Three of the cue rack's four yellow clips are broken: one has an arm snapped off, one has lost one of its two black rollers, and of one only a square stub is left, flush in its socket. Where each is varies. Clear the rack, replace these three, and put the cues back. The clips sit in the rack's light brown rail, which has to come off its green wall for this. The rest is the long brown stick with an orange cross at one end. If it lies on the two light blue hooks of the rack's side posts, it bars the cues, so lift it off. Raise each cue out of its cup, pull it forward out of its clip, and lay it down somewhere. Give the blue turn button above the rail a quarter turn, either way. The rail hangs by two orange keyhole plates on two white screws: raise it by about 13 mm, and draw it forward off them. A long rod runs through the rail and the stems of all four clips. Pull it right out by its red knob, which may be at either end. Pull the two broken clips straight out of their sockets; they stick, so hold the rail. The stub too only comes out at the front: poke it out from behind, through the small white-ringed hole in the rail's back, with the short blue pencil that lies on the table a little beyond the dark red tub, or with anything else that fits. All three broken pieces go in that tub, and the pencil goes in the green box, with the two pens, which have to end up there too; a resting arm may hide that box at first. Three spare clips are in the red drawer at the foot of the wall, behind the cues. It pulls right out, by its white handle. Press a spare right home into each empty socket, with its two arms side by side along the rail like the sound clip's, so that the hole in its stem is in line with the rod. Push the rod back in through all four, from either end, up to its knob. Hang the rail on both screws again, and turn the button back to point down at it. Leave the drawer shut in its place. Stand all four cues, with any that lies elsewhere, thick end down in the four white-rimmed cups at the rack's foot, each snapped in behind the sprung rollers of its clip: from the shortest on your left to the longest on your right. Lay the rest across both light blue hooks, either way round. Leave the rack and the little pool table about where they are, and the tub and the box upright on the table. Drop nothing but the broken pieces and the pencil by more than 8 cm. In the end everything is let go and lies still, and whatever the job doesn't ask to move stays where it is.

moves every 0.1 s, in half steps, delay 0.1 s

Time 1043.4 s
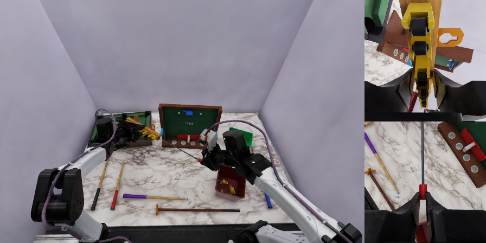C547 R523661344431556546555500584013 L452665392550535579519406529032

hold
hold
R503498503
R503500503
R503500503
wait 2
L506500500
L510500498500502500490
L515502498
L521502494500504500490
L525502493500506500490
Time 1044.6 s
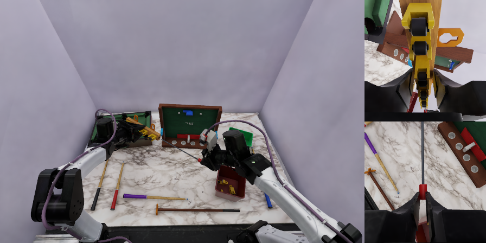C547 R523661344431556546555500584013 L453665392550535580519406529032

L525502493500506500490
L522500493500506500490
L522500493500506500490
L525500493500506500490
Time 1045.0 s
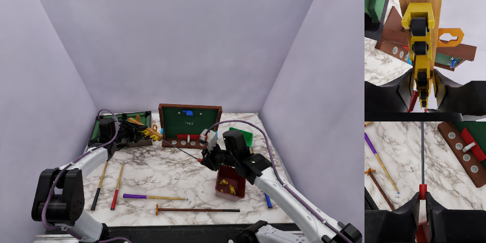C547 R523661344431556546555500584013 L455665391551535579520406529032

L529500491500508500490
L530498490500508500490
L533498487501506498490
L533496484500502497490
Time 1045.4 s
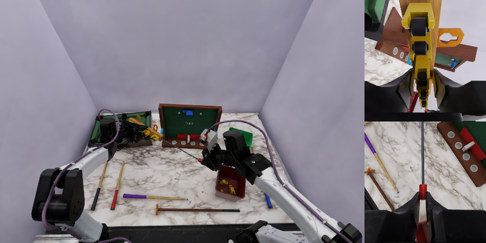C547 R523662344431556546556500583013 L456665392550536579520407529032

L530494481500500497490
R496496502 L533490478501500496490
R495494503 L535488475501502496490
R495494503 L537488476502504494490
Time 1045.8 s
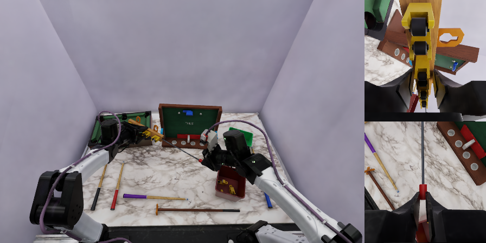C547 R524662344432557546556500583013 L456666390545537581520407531032

R496494502 L542488476502510494490
R495494503 L548490473502516494490
R496494502 L552490471502518494490
R496494502 L556490467501522493490
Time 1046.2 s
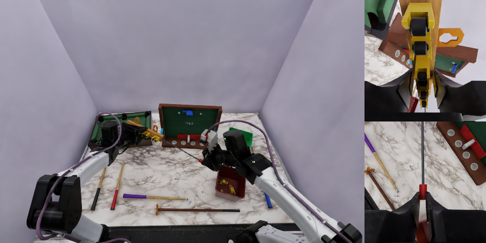C547 R524662344432557546556500583013 L455666389541537583519407532032

R496494502 L557492468501522493490
R496494502 L500500500500500500490
R496494502
R496494502
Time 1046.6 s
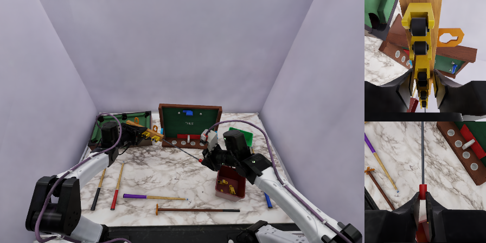C547 R524662344432557546556500583013 L455665389539537584519407532032

R496496502 L504500498
R496496502 L507500498
R497496500 L507500498
L507500498
R497498500 L507500498
L514500493498512499490
L521500492498520496490
L522500490498520496490
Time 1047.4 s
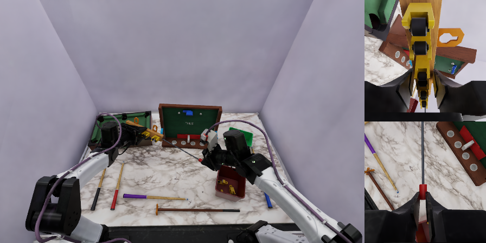C547 R524662345432557546556500583013 L454665389539537584519407532032

L524500494498524496490
L527502497497526497490
L528502498497528497490
L530504499495530496490
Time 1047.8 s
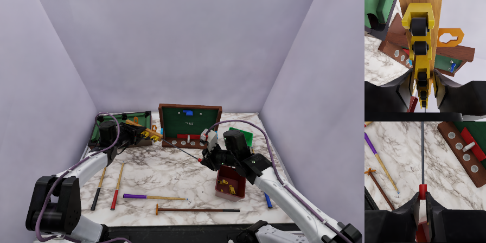C547 R523661344431556546555500583013 L454665389542536583519407531032

L526508501494526495490
R503502500 L521508503494522495490
R504502501 L519508506494516498490
R503502500 L516506503496514499490
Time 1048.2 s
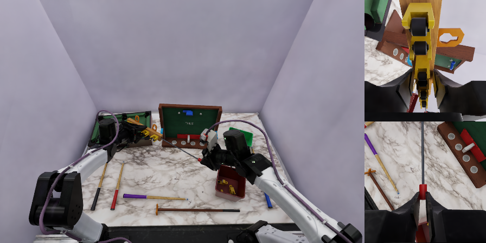C547 R523661345430555546555500584013 L455664391547535581519407530032

R503502500 L516506503496512499490
R503502500 L514506502496510499490
R503504500 L514508502496510499490
R503504500 L513508501497510497490
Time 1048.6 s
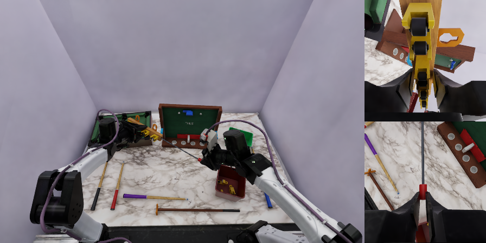C547 R523661345430555546555500584013 L455664391548536580520407530032

R503502500 L514508502497510497490
R503502500 L513508501497508497490
L510504498497506497490
L507502495
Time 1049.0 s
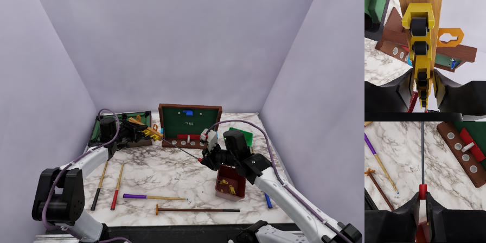C547 R523661345431556546555500583013 L456665392550536579520407530032

L507500495
L507498495
L505498497
L505498497
L505498497
L505498497
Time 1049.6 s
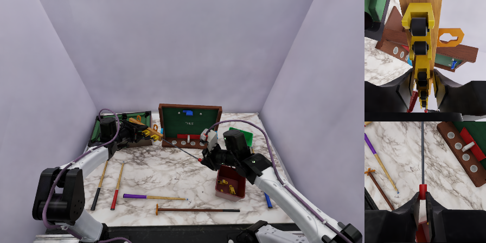C547 R523661344431556546555500583013 L456665392551537578520407531032

L505498497
L505498497
L504498498
L504498498
L504498498
L503498497
R504502498 L503498497
R507504495 L503498497
R511506494500502500490 L503500497
R514506491 L503498497
R512508492
R511510494
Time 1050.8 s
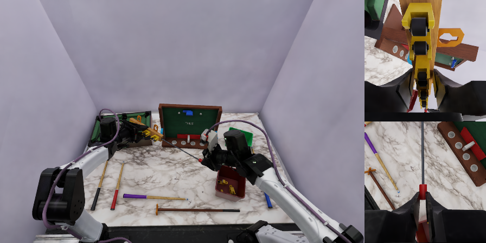C547 R524661344431556546555500583013 L456665391552536577520407531032

R507510495
R507510498 L497502503
R505512497 L497500503
R505512497 L497502503
R505512497 L497502503
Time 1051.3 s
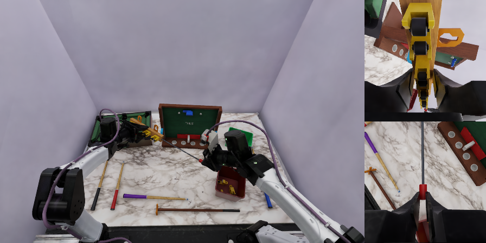C547 R524661343431556546555500583013 L457665391553536577519407530032

R504510498 L495502503
R503508500 L493502505
R502506501 L492502503
R502506501 L492502503
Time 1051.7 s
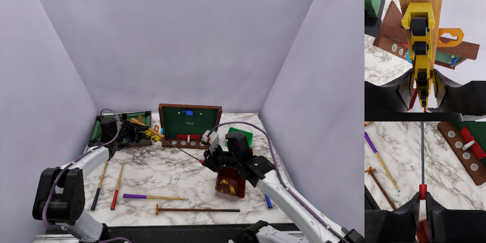C547 R524661343431555546556500583013 L457665391553536577520407530032

R502506501 L492502503
R503506500 L492502503
R501504498 L493500505
R501504498 L493500505
R501504498 L495502503
R501504498 L495502503
R501504498 L495502503
L495502503
R501504498 L495500503
R501504498 L495500503
R501504498 L495500503
L496500502
L496500502
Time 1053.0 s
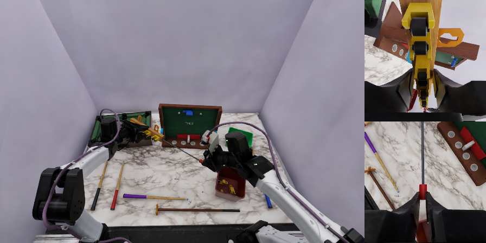C547 R524662343431555546555500583013 L457665391552536577520407531032

L496500502
R503502500 L496500502
R504504501498502499490
R504504501
R504502501
R504502501
R504502501
R504502501
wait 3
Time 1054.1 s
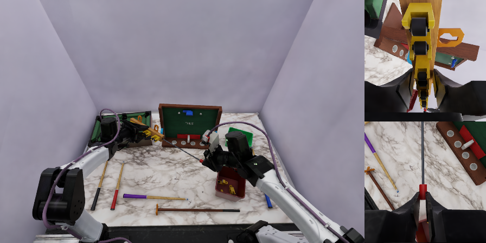C547 R525662344431556547556500583013 L457665391552536577520407531032

hold
L504500498500502500490
L511500496
L515500495500504500490
L519500493500506500490
L521500492502504501490
L521498492
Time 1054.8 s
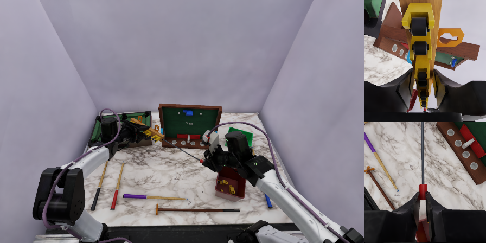C547 R525662343431556546556500583013 L458665391553536577520407530032

L519498490502498501490
L516498488502496501490
L516496485
R497496500 L516492485502496501490
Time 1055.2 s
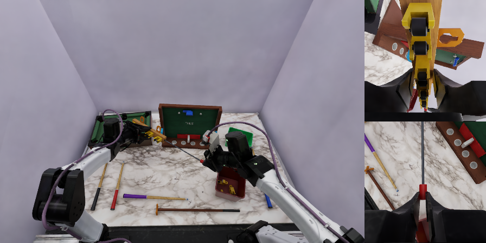C547 R525662344432557547557500582013 L460666390552537577521407531032

R497496500 L512492489
R497496500 L512494489
R496496499 L515494486501496498490
R496496499 L515496486
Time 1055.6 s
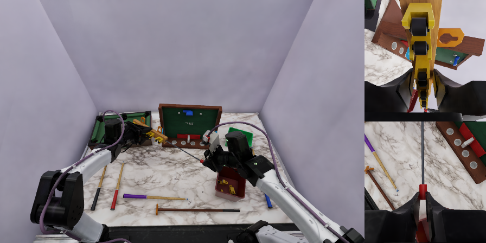C547 R525662344432557547557500582013 L461665389550537578521407531032

R496496499 L519494485
R497496500 L516492488503502500490
L515492486
L515494486
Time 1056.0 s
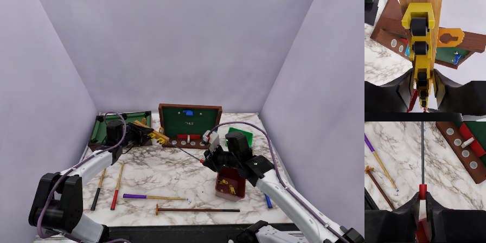C547 R525662344432557547557500582013 L463665387550538578521407532032

L513494488
L511494491
L508494494
L505496494
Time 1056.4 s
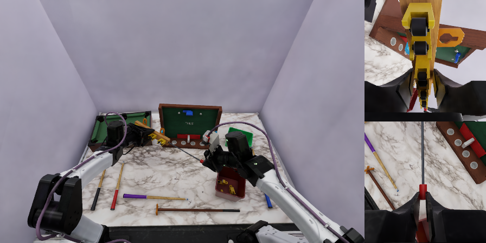C547 R525662343432556546556500583013 L464665386550538578521407531032

L505496494
L505496494
L504494498
L503496500
L502496501
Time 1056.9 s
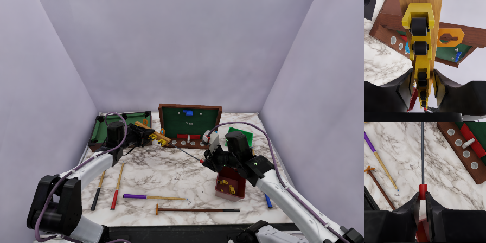C547 R525662343431556546556500583013 L465665385550538578521407531032

L502496501
L502496501
hold
hold
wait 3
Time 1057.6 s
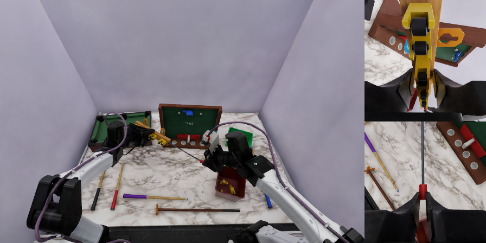C547 R525662344431556546556500583013 L465665385551537578521407530032

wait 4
L504500498
L508500497498496499490
L512500492
L514502491
L509500492
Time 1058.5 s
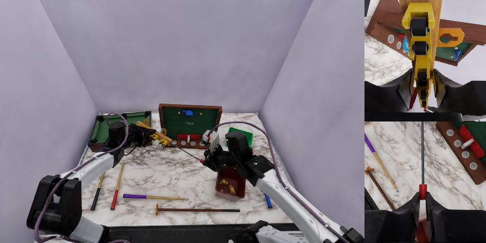C547 R525662344432556547556500583013 L467665384551537578521407530032

L505500494
L505500494
L505500494
L508500494
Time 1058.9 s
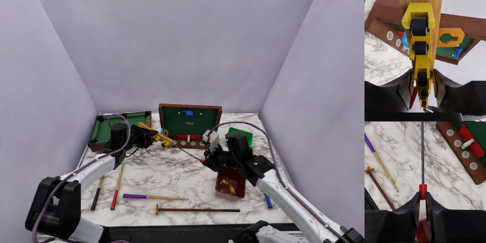C547 R525662344432556547556500583013 L469665383551537578520407531032

L508500494
L507500495
L507500495
L505500494
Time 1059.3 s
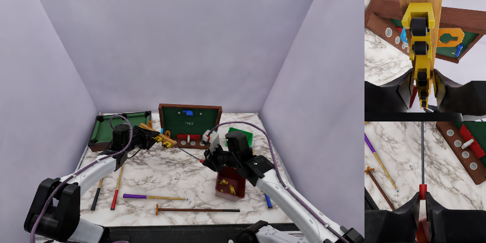C547 R525662344432556547556500583013 L472665381551537578521407530032

L505502494
L507500492
L508500494
L507500495
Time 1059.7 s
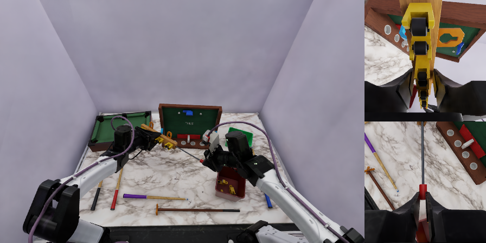C547 R525662344431556547556500583013 L474665380551537578521407530032

L507502495
L507502495
L504502495
L505502494
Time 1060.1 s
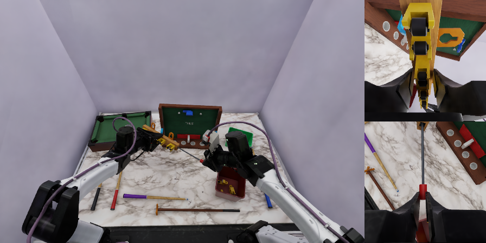C547 R525662344432556547556500583013 L476665378551537578521407530032

L505502494
L507502495
L508502494
L508502494
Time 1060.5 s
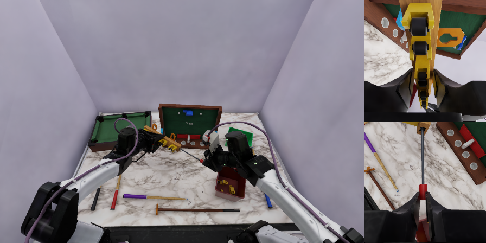C547 R525662344431556546556500583013 L478665377551537578521407530032

L504502495500496500490
L504502495
L507502495
L507502495
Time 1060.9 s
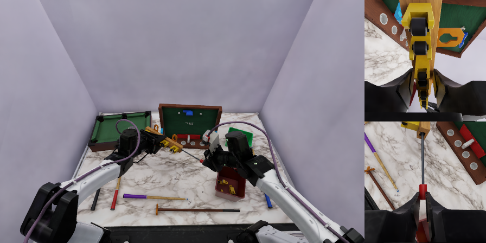C547 R525662344431556546556500583013 L480665375552537577520407530032

L508502494
L507502495
L504502495
L507502495
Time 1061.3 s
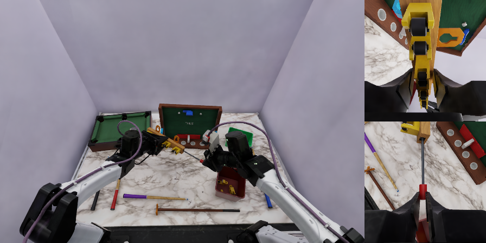C547 R525662344431556546556500583013 L482665374552536577520407530032

L507502495
L507502495
L507502495
L505502494500494500490
